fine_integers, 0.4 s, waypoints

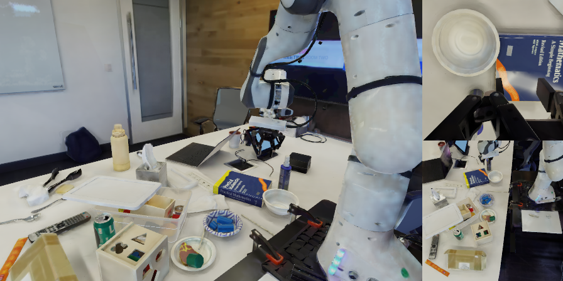R 450 -270 249, 2 -1 -100, 92 39 2, 44. Camera -100 555 651, 69 -64 -34, -67 -74 3
44981,-27021,24942,17196,25961,14,4358

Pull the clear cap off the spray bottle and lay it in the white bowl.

44287,-34443,24565,17384,26245,96,4389
